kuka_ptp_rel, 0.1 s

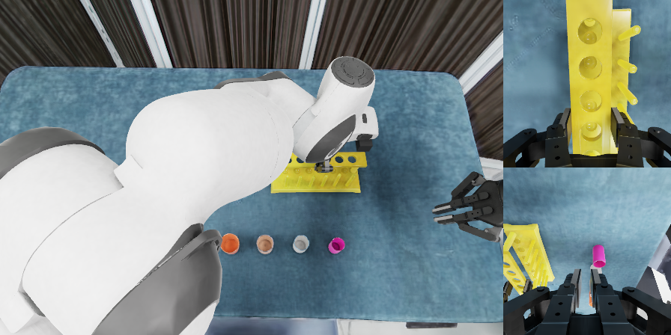R joints -1 -12 -33 -145 23 111 -4, 340 -360 207, -5 57 -82, -100 -8 0, 11. L joints -37 27 -1 -111 1 139 1, 493 -133 96, 0 -1 -100, -100 -9 0, 37. Camera 137 -12 849, 39 5 -92, 9 -100 -2

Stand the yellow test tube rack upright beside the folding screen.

R: GRIP(15.0)
L: GRIP(5.6)
